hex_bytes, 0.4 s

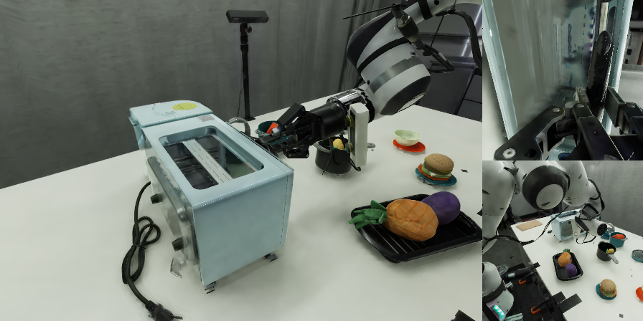R 55 265 497, -91 23 -35, -21 -97 -11, 22. Camera 445, -1 52 86, 100 2 0

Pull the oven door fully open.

7E574974E80F80C80BFFD
